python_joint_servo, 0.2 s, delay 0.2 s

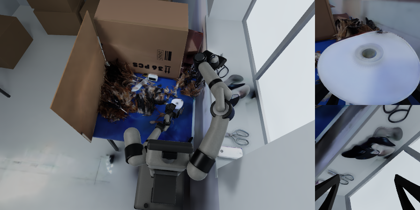R joints -112 22 -92 -59 16 68 -82, 512 -263 520, 12 -38 -92, 70 -63 35, 89. L joints 17 3 -25 -90 -10 -2 -6, 495 -78 71, 83 -52 -21, -53 -85 1, 78. Camera -194 48 1392, 46 2 -89, 7 -100 1
right.servo_j([-1.955, 0.385, -1.611, -1.034, 0.277, 1.195, -1.423])
right.gripper.move(0.089)
left.servo_j([0.288, 0.048, -0.438, -1.568, -0.173, -0.039, -0.107])
left.gripper.move(0.078)

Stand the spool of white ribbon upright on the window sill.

left.servo_j([0.300, 0.068, -0.450, -1.654, -0.168, 0.028, -0.105])
left.gripper.move(0.037)
